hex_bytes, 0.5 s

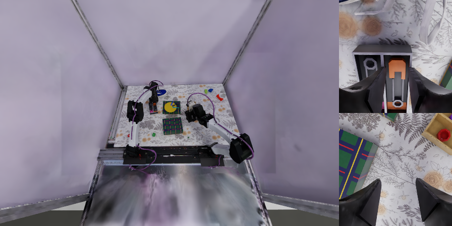R 154 843 451, -36 71 61, 87 0 50, 50. L -172 910 659, -7 92 38, 98 0 19, 30. Camera 958, -2 86 50, 100 2 0

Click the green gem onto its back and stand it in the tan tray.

7FB8008018008008006898847FB6977EA7F47F6A57
